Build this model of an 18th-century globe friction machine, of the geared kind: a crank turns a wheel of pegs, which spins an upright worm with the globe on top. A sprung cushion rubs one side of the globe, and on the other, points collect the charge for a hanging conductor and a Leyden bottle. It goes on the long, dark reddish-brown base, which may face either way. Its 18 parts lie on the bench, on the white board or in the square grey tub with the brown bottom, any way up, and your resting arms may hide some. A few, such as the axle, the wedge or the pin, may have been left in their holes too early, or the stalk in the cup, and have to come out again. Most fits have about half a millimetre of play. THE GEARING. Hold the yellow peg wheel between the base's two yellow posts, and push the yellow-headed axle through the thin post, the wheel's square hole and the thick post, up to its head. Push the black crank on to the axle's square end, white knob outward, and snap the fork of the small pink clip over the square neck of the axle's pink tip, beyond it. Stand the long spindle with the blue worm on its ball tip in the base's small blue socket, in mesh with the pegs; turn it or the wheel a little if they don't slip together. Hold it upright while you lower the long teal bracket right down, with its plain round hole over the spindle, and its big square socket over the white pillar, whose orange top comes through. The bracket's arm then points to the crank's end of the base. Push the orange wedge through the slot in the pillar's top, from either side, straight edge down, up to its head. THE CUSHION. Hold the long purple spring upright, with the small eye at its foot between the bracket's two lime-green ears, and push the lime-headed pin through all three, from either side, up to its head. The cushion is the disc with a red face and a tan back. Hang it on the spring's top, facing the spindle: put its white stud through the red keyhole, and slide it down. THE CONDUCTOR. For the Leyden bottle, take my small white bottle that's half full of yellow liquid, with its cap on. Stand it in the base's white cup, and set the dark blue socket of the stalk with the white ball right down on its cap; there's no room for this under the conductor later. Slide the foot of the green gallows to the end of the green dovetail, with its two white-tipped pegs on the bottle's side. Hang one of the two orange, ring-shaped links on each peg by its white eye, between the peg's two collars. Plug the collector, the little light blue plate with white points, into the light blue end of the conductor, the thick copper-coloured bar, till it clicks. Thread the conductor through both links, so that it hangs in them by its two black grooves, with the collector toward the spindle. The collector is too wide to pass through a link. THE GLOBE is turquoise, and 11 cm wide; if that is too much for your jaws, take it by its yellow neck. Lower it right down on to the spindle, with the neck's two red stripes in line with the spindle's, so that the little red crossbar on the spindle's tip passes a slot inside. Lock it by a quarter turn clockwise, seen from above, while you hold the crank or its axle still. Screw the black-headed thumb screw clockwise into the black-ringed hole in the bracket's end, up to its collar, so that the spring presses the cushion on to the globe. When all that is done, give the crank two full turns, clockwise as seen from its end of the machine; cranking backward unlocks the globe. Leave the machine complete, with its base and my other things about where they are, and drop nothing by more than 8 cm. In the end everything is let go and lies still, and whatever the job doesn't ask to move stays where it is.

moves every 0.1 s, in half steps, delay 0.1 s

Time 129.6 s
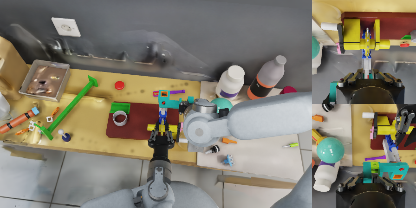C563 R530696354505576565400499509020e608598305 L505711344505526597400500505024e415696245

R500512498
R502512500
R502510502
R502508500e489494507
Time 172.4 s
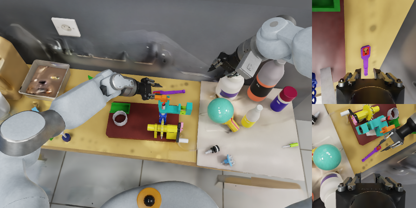C563 R552687377470591528421460547031e616579285 L508735389566568533493462592032e418641296

R572522494490522503500e533532478
R576524492490524503500e535536479
R542512500494516503500
R543512498492514501500
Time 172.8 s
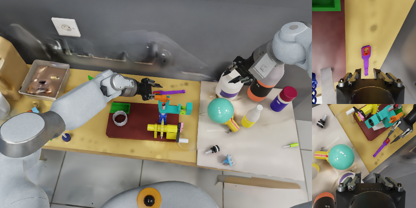C563 R565692375473593525430463562031e621584281 L508735389566567533493462592032e418642295

R558520492490518501500
R574528490488522502500e527534482
R549516495492514503500e520528487
R545514496492514503500 Le495514495
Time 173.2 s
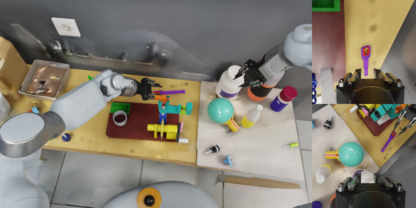C563 R576696373475594521439468572031e624587279 L508735389566568533493462592032e418643295

R556520490488518502500 Le495514493
R572528488486522502500
R547520492492514501500e513524492
R548518490490514501500e513526494
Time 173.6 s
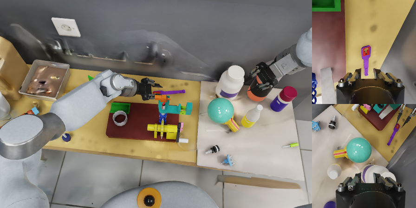C563 R586699370475595516448473581031e626590278 L508735389566567533493462592032e417644295

R555522485486518502500
R570528488486520502500
R546518492492512501500
R548520487490514501500
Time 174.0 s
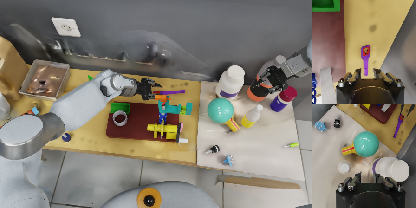C563 R596703368475596511457479588031e628594278 L508735389566568533493462592032e417644295

R555524479484518502500
R570530477482520501500
R570530475480520499500e505528509 Le497512495
R570530473480520499500e502530512 Le497514494
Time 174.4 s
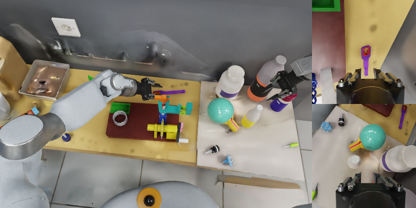C563 R606708363474597502468489594031e628596279 L508735389566568533493462592032e417645294

R559526480484518502500
R562526474484516500500
R565526471482516498500
R560526472484514498500
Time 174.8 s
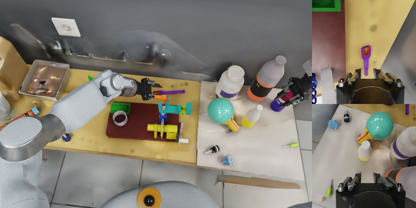C563 R619713357473596492482503598031e628601282 L508735389566568533493462592032e417646294

R559526470492508499500
R560528464
R561530456
R540520471e517522476
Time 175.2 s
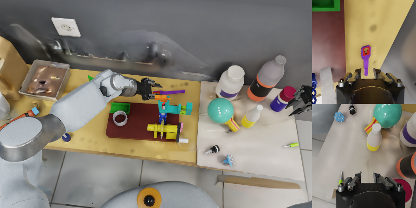C563 R629718351473596489484507599031e629604282 L508735389566568533493462592032e417646294

R536518471e518524472
R539520465
R549528452
R532518470 Le497512495
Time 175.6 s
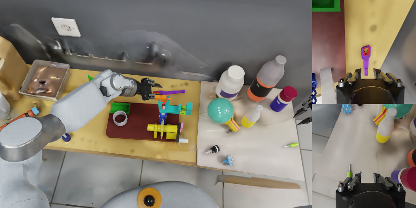C563 R637722343473596489484507598031e632608276 L508735389566568533493462592032e417646294

R526516471 Le497512495
R526518469
R523522463
R516518470
